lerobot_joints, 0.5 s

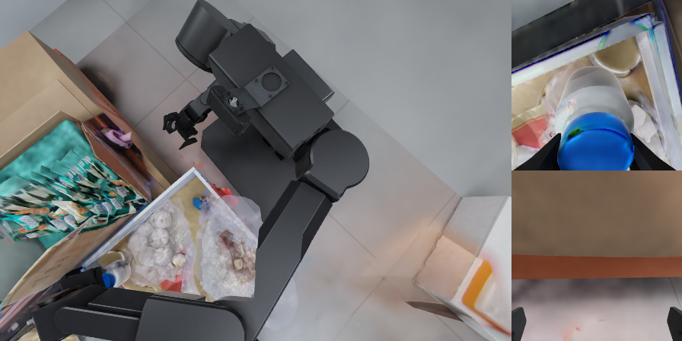R joints 34 8 -3 -110 0 -3 21, 360 -268 -191, 83 -9 -56, -1 -99 16, 99. L joints 100 -15 -102 63 112 26 -80, 691 63 145, 1 -12 -99, -34 -93 11, 47. Torso joints 200. Base. Camera 288 168 801, -10 -11 -99, -76 65 0
{"right_j1.pos": 34.1, "right_j2.pos": 8.1, "right_j3.pos": -2.6, "right_j4.pos": -110.2, "right_j5.pos": 0.1, "right_j6.pos": -2.9, "right_j7.pos": 20.8, "right_grip.pos": 99, "left_j1.pos": 100.4, "left_j2.pos": -14.7, "left_j3.pos": -102.5, "left_j4.pos": 62.8, "left_j5.pos": 112.2, "left_j6.pos": 25.8, "left_j7.pos": -79.5, "left_grip.pos": 47, "t1.pos": 200.0, "forward.pos": 0.0, "left.pos": 0.0, "turn_left.pos": 0.0}

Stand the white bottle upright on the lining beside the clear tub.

{"right_j1.pos": 34.1, "right_j2.pos": 8.1, "right_j3.pos": -2.6, "right_j4.pos": -110.2, "right_j5.pos": 0.1, "right_j6.pos": -2.9, "right_j7.pos": 20.8, "right_grip.pos": 99, "left_j1.pos": 103.6, "left_j2.pos": -21.5, "left_j3.pos": -108.8, "left_j4.pos": 65.9, "left_j5.pos": 110.3, "left_j6.pos": 0.5, "left_j7.pos": -80.8, "left_grip.pos": 35, "t1.pos": 200.0, "forward.pos": 0.0, "left.pos": 0.0, "turn_left.pos": 0.0}
